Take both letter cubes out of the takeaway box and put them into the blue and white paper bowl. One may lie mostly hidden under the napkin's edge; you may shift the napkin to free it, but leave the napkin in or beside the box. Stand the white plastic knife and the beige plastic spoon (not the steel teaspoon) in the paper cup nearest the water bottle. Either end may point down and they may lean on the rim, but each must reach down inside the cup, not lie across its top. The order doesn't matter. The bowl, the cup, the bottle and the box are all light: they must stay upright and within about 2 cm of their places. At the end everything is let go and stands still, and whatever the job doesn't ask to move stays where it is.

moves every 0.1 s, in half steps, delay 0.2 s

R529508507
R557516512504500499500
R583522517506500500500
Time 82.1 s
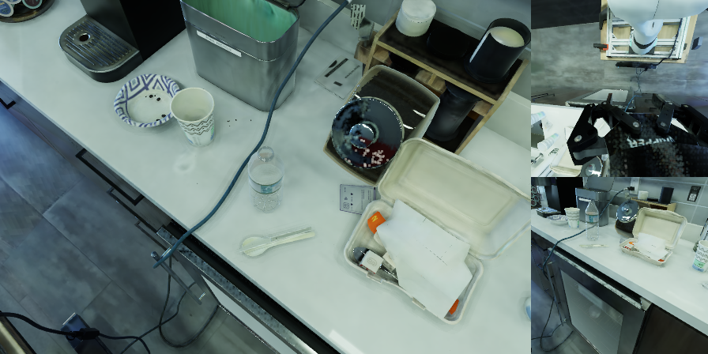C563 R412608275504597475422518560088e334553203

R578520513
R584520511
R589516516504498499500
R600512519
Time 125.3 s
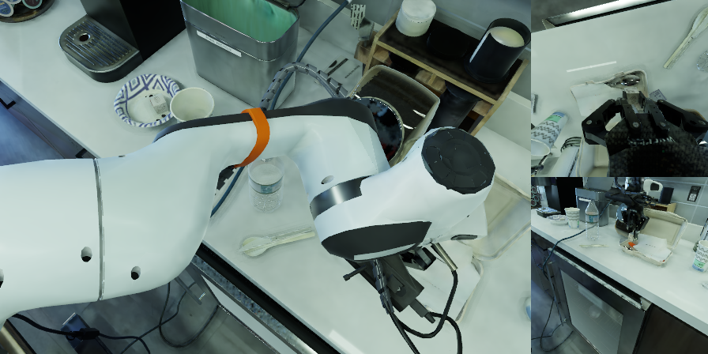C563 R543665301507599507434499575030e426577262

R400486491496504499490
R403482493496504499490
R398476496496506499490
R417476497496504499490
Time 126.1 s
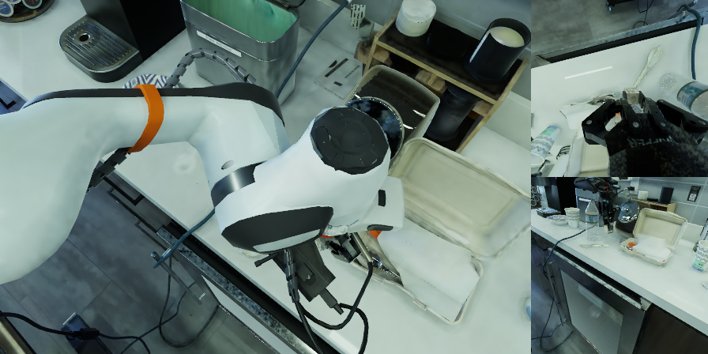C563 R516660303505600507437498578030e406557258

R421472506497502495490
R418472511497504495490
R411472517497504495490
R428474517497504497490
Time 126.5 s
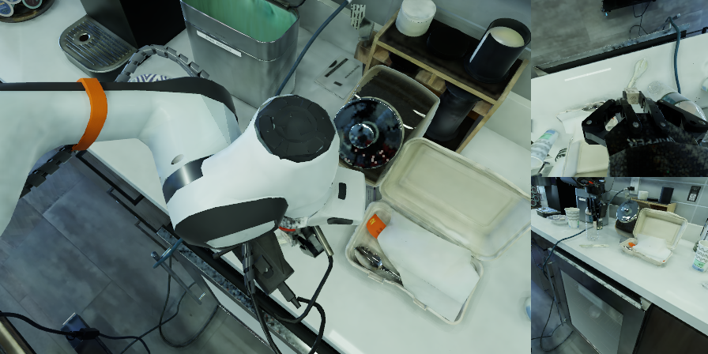C563 R504658304505600507439498579030e398551254

R428474523497504495490
R427474528497504495490
R420474535497504495490
R435476529497502495490
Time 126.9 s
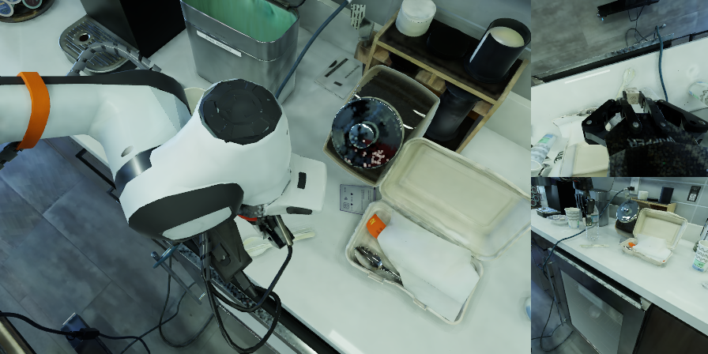C563 R491656307505600506441498581030e389547250

R437476535497502495490
R436476540497502495490
R430476547497504495490
R444478540497502495490
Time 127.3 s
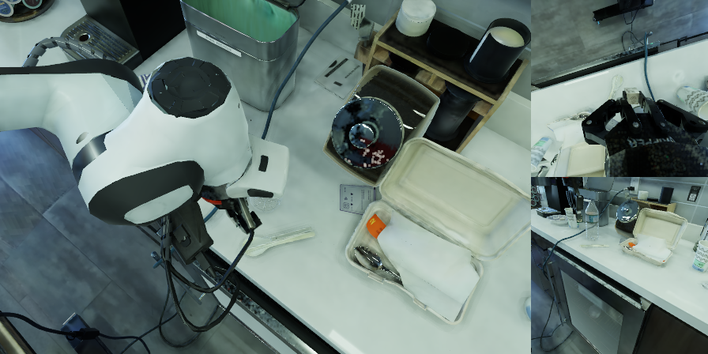C563 R481654312504600506442498581030e384545248

R446478545496504493490
R447480549496504493490
R441480557498504492490
R453482550498502494490
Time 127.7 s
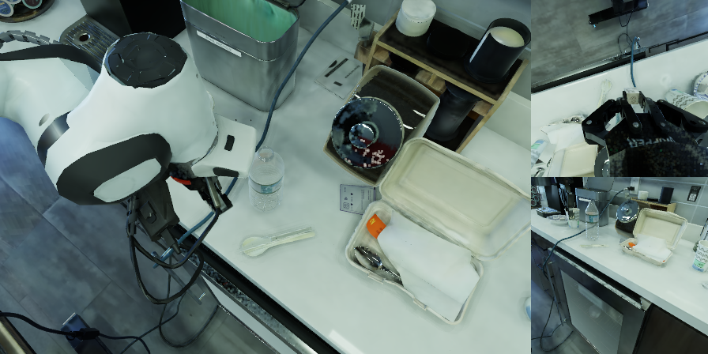C563 R469653319504600506444498582030e380543246

R453482550498502494490
R452482554496504493490
R446482562496504493490
R456482553496504493490
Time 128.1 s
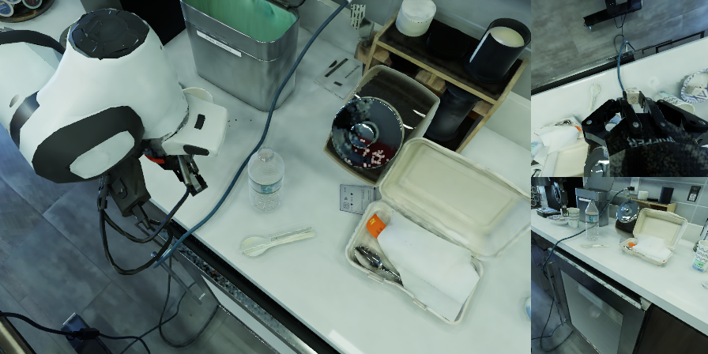C563 R461653326504600506444497583030e377543246

R455482555498504494490
R453482556498504494490
R446482564497504495490
R458484554497502495490
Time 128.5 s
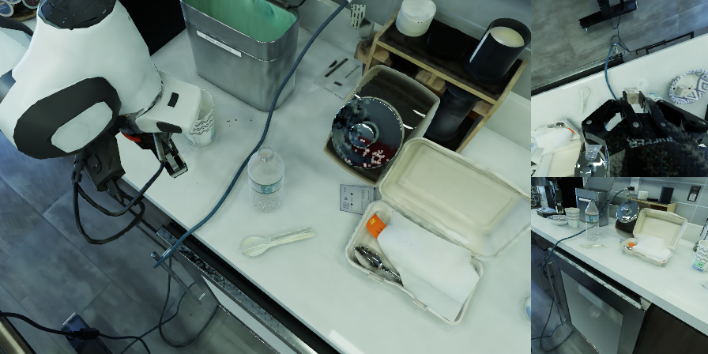C563 R452653334505600506446498584030e376543247

R458486561497504495490
R460486566497504495490
R456488576497504495490
R468488568497504495490
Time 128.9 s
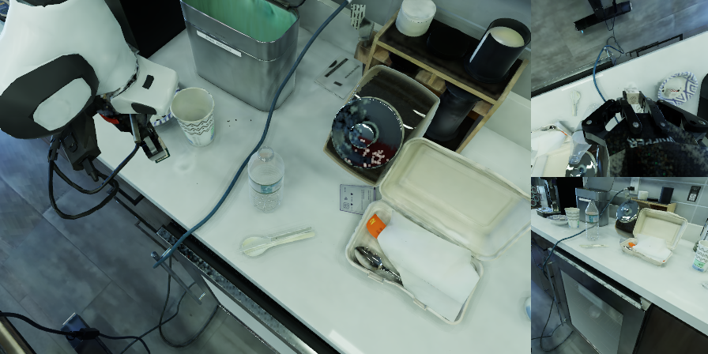C563 R443652341505600506448497585030e375543248

R470494576497504495490
R474500583497504495490
R469504595495504495490
R479504584495502495490
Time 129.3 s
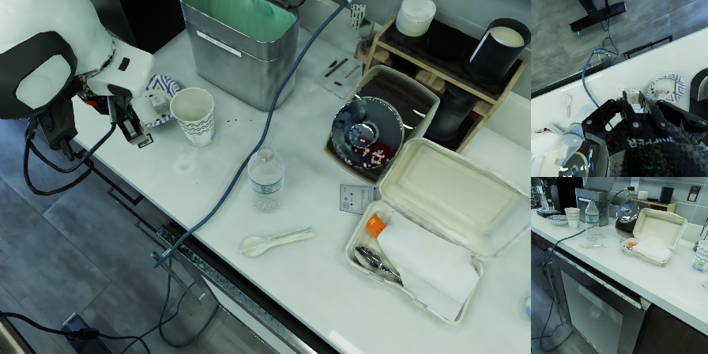C563 R435652349505600506449497586030e374543250

R480508590495502495490
R484510595497504497490
R480512605497504497490
R487510590497504497490
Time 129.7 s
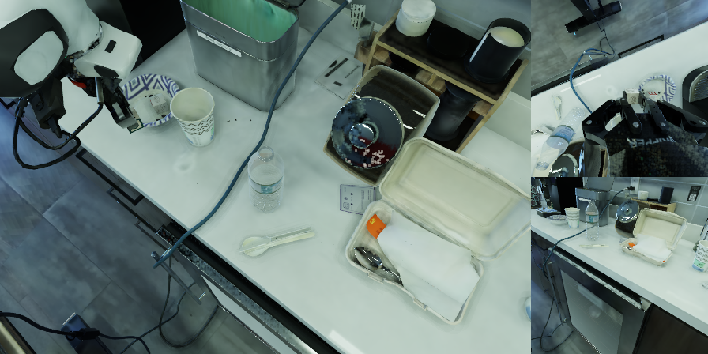C563 R429654359506600506450498587030e376544255

R487518592495504497490
R486524595495504497490
R484528604495506497490
R488524588495504497490
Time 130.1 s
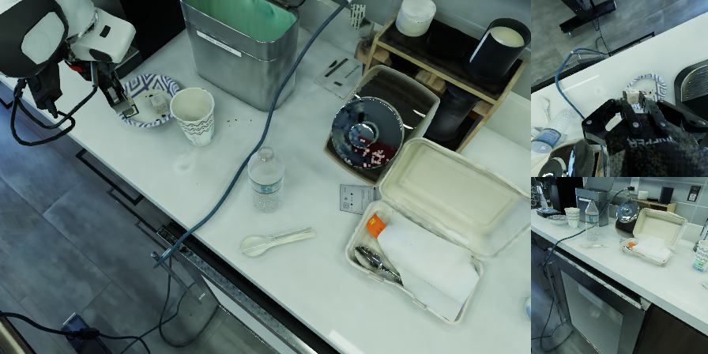C563 R424656369506600506452498588030e378547262

R493542576495504497490
R498558565
R501568560
R504556555
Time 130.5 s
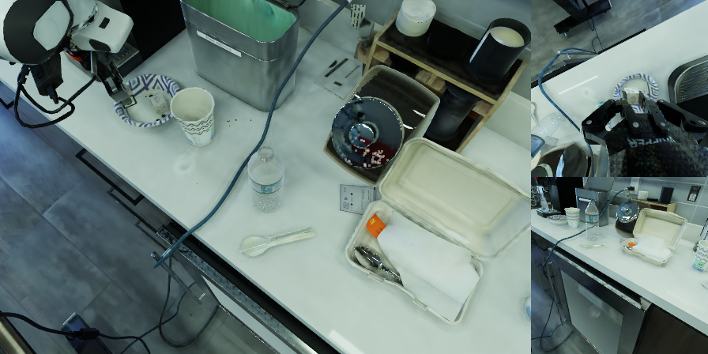C563 R421662378506600505453499588030e381551270

R506552548
R509544541
R511540534
R511534532
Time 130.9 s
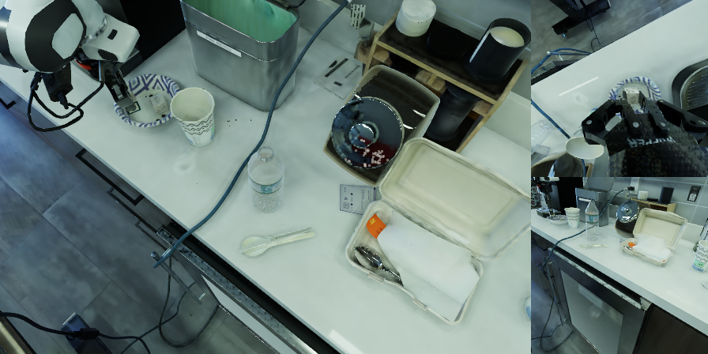C563 R419672381505600503454500589030e383555276

R510530530
R512518530
R512514528
R512514528
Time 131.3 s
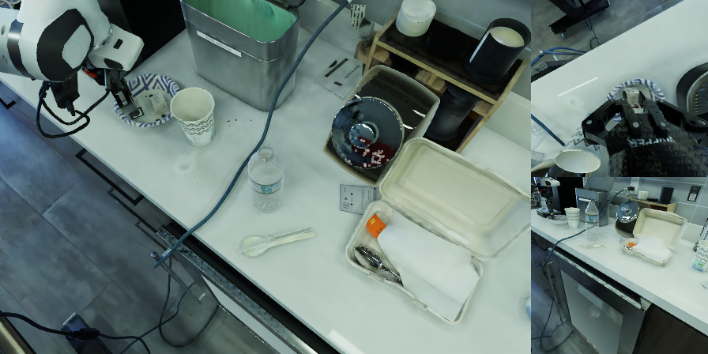C563 R419677382505600503454500589030e385557279

R511516526
R511520526
R511520526
R510516524
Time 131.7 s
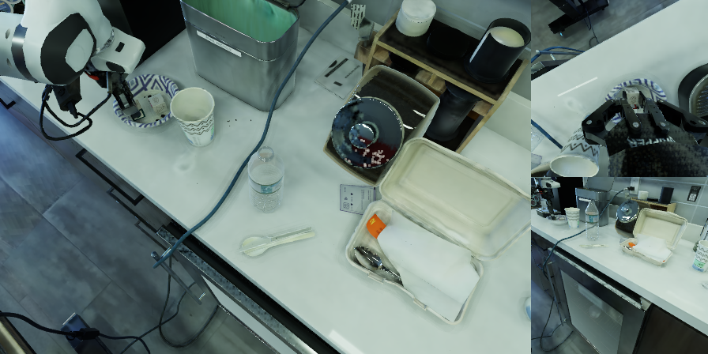C563 R419679383505600504454499589030e385558280

R512510524
R512504524
R512504524
R512504524
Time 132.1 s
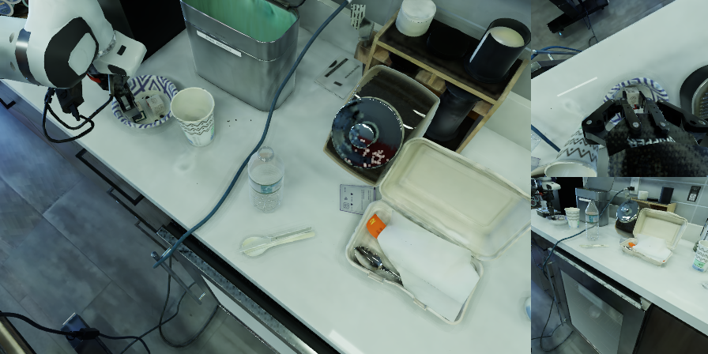C563 R419681383505600504454499589030e385559281

R512504524
R510504522
R507502517
R503500510
